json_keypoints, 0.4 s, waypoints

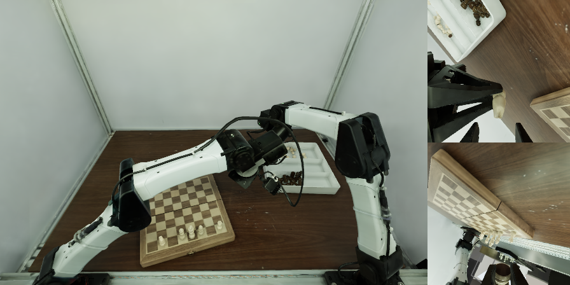R 317 -119 133, -35 61 -71, -51 -76 -40, 16. L 276 -104 172, 62 -18 -76, -55 60 -59, 34. Camera -177 6 656, 78 0 -63, -1 -100 -1
{"right": {"points": [358.3, -192.7, 218.4, 326.1, -105.7, 140.2, 307.6, -133.1, 125.7]}, "left": {"points": [201.1, -82.2, 263.8, 261.0, -87.5, 156.5, 290.4, -119.9, 188.1]}}

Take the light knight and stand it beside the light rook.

{"right": {"points": [358.4, -192.7, 218.4, 322.1, -111.6, 137.1, 311.6, -127.2, 128.8]}, "left": {"points": [216.8, -84.4, 246.3, 273.7, -89.9, 137.3, 304.7, -122.2, 168.9]}}
